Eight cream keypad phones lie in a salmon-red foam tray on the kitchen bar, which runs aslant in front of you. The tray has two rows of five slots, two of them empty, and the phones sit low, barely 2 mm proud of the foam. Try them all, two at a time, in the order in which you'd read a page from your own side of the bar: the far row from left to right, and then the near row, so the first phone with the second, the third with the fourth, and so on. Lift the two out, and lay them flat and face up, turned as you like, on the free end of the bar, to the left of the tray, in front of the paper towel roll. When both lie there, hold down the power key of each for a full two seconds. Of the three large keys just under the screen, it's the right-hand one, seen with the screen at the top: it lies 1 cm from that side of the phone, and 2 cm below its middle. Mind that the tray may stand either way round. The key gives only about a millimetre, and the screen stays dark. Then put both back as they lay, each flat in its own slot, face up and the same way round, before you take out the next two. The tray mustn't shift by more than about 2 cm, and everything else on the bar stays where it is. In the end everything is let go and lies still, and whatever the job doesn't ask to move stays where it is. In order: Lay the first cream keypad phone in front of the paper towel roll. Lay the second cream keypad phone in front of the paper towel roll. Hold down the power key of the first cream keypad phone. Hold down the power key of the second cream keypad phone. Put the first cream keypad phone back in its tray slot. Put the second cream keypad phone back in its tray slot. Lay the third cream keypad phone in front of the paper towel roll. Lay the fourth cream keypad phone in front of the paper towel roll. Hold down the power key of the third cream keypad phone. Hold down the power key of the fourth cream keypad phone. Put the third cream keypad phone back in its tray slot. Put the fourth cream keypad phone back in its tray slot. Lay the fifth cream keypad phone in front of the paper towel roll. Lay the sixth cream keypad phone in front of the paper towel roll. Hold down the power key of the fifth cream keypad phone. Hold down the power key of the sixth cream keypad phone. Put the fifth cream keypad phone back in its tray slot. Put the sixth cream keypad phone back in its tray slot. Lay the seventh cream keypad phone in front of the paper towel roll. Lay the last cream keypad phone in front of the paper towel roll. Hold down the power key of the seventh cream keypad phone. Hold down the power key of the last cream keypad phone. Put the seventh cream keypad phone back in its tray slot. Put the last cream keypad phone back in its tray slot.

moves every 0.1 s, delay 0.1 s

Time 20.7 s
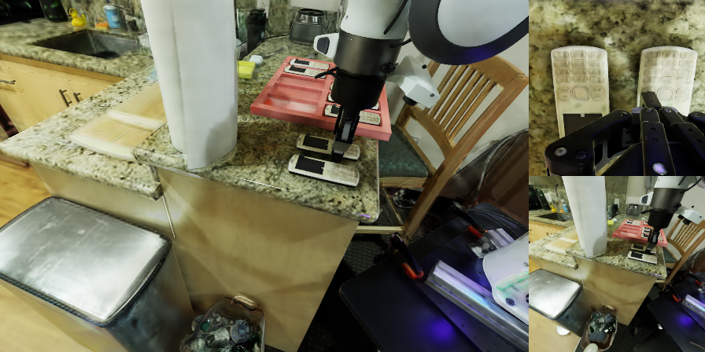C541 R543578349499600501470500405000e639458305

R503499499
R502500499
hold
hold
hold
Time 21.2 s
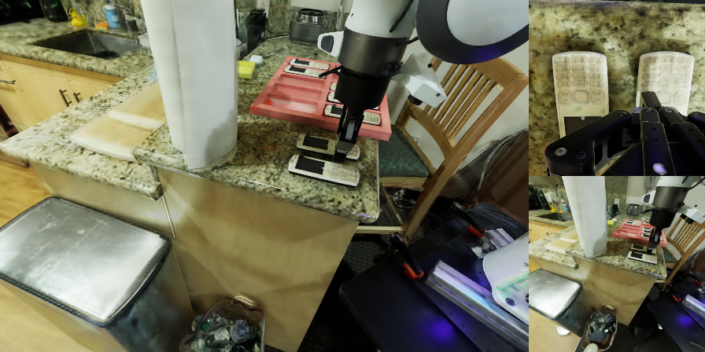C541 R544578349500600501470501405000e640458304

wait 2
R499505501
R499510501
R499514502
R498518502
R496517503
R495514503
R495510504
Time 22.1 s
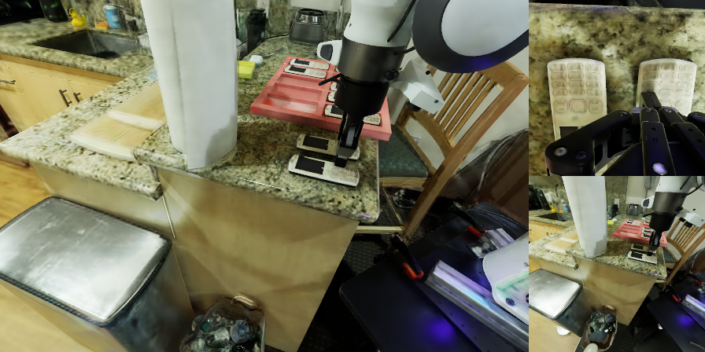C541 R545581348501600500470500404000e639458305

R496508504
R496508504
R496508504
R497508503
R498508502
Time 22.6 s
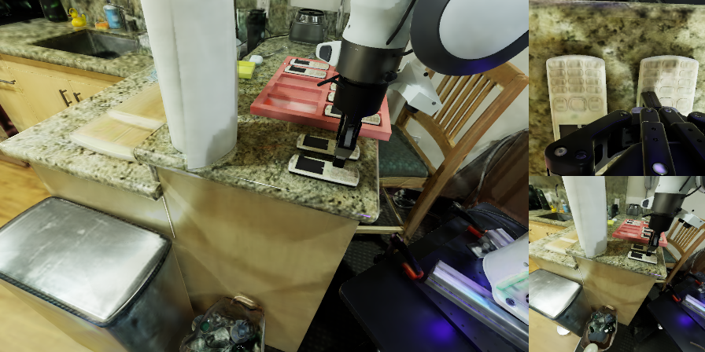C541 R544581348500600500470500404000e638458305

R499508502
R500508502
R500508502
R500508502
R500508502
R500508502
R500508502
R500508502
R500508502
R500508502
R500508502
R500508502
R500508502
R500508502
R500508502
R500508502
R500508502
R500508502
R500508502
R500508502
R500496500
R500485499
R504482514
R509480529
R514482542500499499500
R518485550
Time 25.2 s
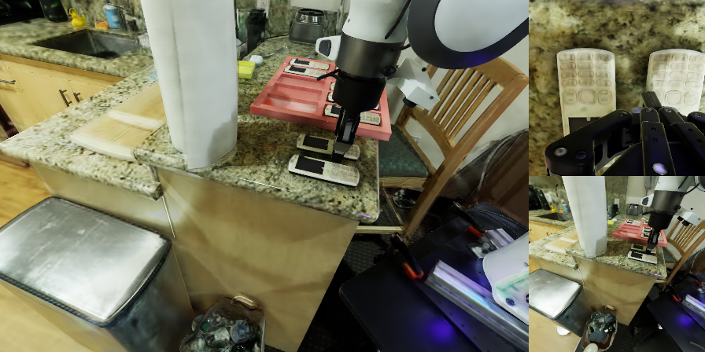C541 R544580352499600500471500404000e638458305

R517489545
R513492536
R508496524499498497500
R505497517499498497500
R503498512499498498500
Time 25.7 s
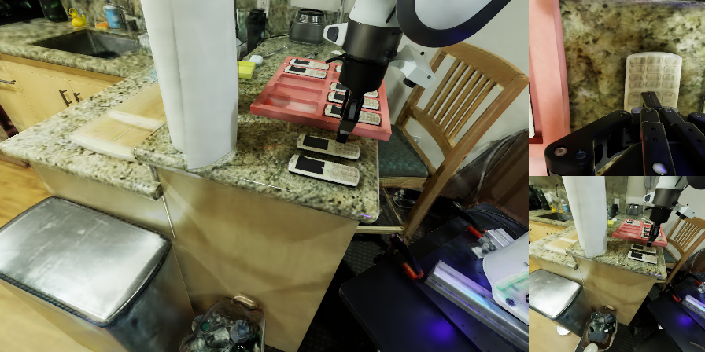C541 R549579367498600500471500404000e638458308

R502498509
R501496507
R500494506
R500493506
R500493506
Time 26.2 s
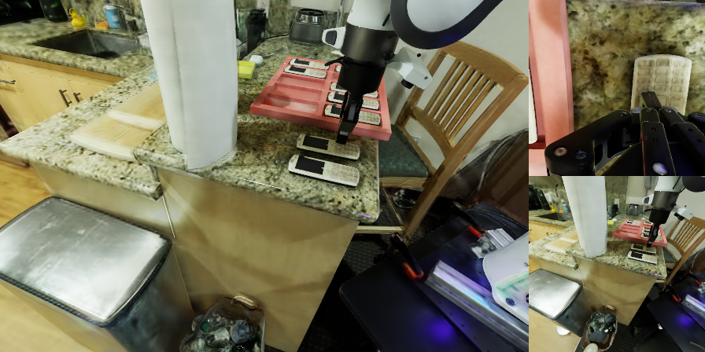C541 R549580367499600499472499404000e636458309

R500494505
R501496502
R501497499
R500499497
R500500497
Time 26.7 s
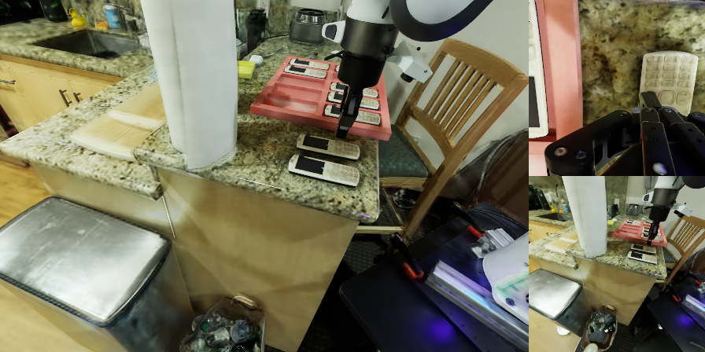C541 R550578369500600500472500404000e637458310

R500501498
hold
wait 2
R500504501
R500509501
R500513501
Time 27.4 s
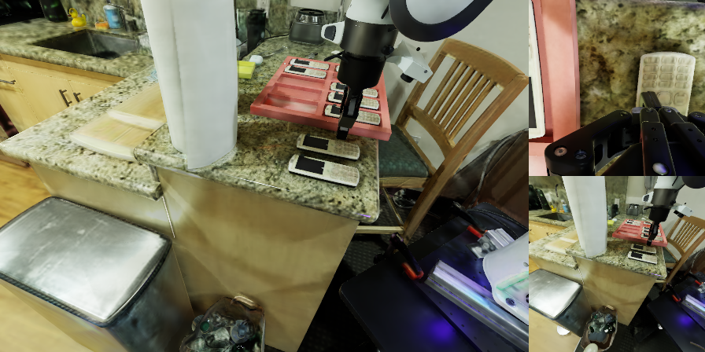C541 R550579369500600499473500404000e636458310

R499516501
R498514502
R498511502
R499508501
R499508501
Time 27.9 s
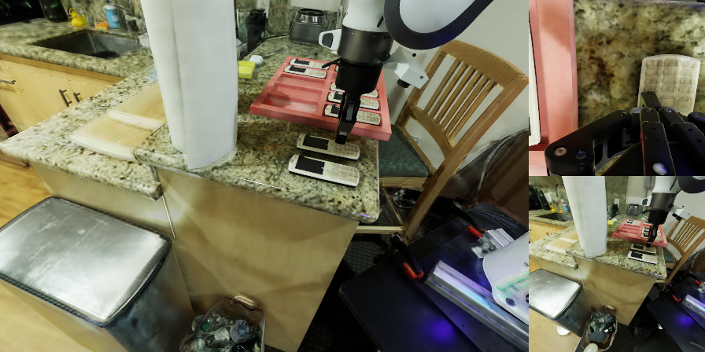C541 R550581369501600499473499404000e635458312

R499508501
R499508501
R499508501
R500508500
R501508500
R501508500
R501508500
R501508500
R501508500
R501508500
R501508500
R501508500
R501508500
R501508500
R501508500
R501508500
R501508500
R501508500
R501508500
R501508500
R501508500
R501508500
R501508500
R501508500
R500495499
R500481499
R489481479501501500540
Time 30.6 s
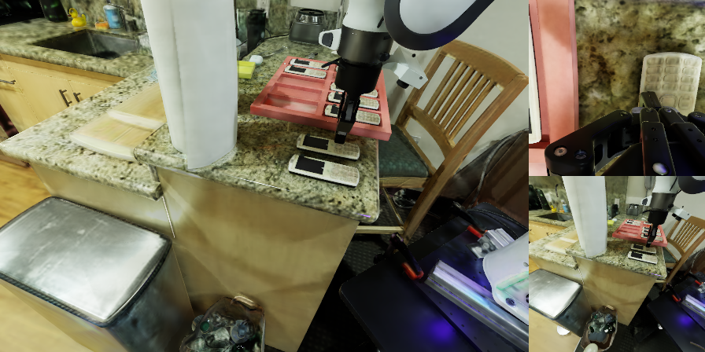C541 R549581369500600499473499404000e635458311

R479481460501501500540
R472486443501502500540
R469491434501502500540
R475500443500503500540
R481506455499503501540
